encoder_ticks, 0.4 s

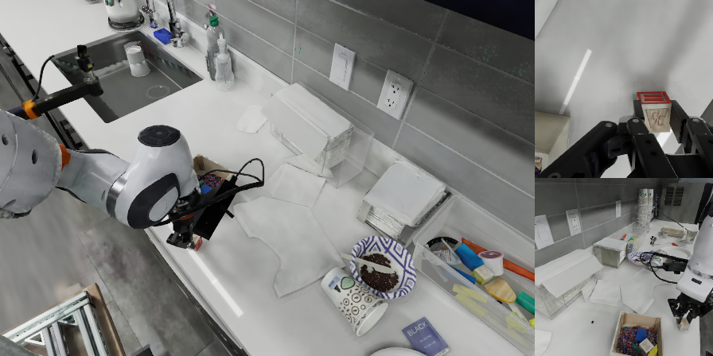R joints 31 -8 -8 -156 -3 149 -97, 365 156 32, 0 -1 -100, -85 -53 0, 29. Camera 268 -296 769, 37 53 -76, 82 -57 0
2406,1953,1952,269,2013,3741,946,29

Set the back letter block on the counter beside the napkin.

2415,1952,1945,270,2022,3739,937,0
